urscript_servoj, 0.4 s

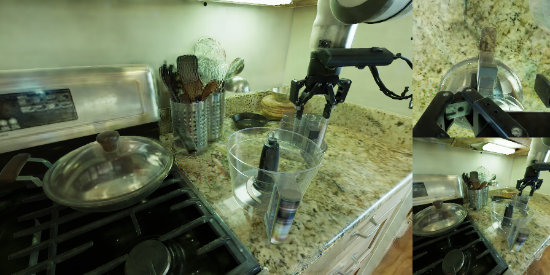R joints -7 2 8 -132 -2 135 28, 516 8 165, 1 -1 -100, 44 90 -1, 70. Camera 199 506 366, 78 -42 -45, -48 -88 -1
servoj([-0.1264, 0.0329, 0.1470, -2.3076, -0.0281, 2.3545, 0.4915])
rq_move(52)

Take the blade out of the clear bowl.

servoj([0.0197, -0.1183, 0.2679, -2.3896, 0.0015, 2.3561, 0.4055])
rq_move(51)
